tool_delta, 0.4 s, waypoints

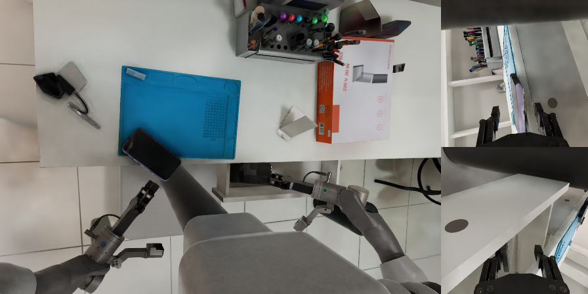R 411 783 -210, -76 63 18, -64 -77 0, 50. L 50 734 -197, 65 17 74, -10 99 -13, 55. Camera 892, 31 94 -13, 95 -31 0

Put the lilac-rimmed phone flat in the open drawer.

R500499500500501501522 L500496533501500500499
